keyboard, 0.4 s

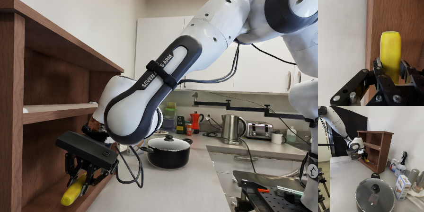R -219 263 428, -36 93 2, -93 -36 2, 32. Camera 354, 0 4 100, 100 -5 0

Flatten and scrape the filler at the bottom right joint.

> a2 f9 w1 x32
